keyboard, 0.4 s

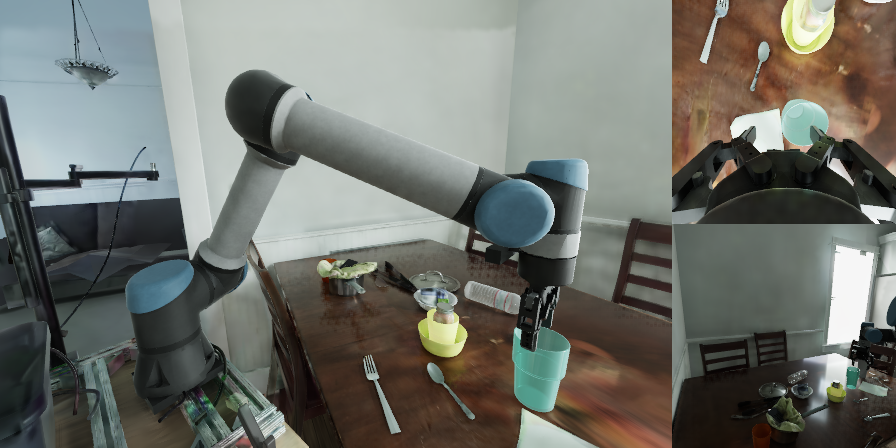R 345 308 433, 1 100 2, 76 -2 64, 85. Camera 475, -1 21 98, 100 4 0

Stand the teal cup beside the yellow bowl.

> a1 f19
